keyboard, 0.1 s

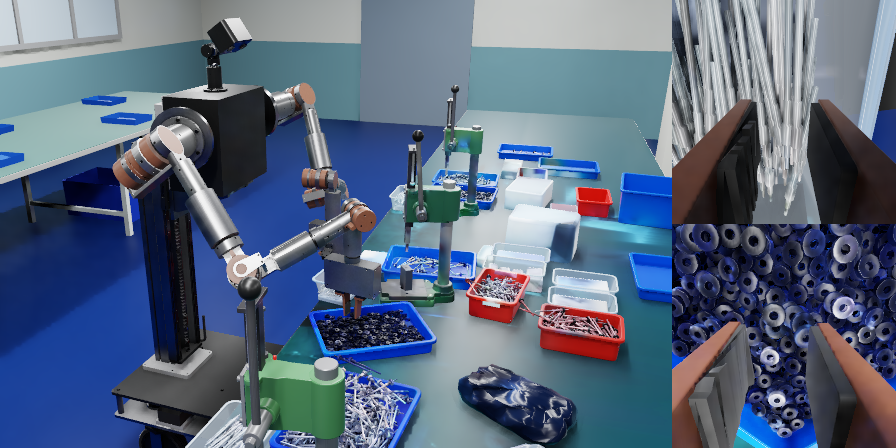R 43 793 1508, 1 100 2, 87 0 -50, 23. L -10 805 1805, -1 100 -1, -88 0 48, 20. Camera 885, 0 34 94, 100 0 0

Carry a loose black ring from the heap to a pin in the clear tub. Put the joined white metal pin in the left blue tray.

R> f6 L> f1 x1
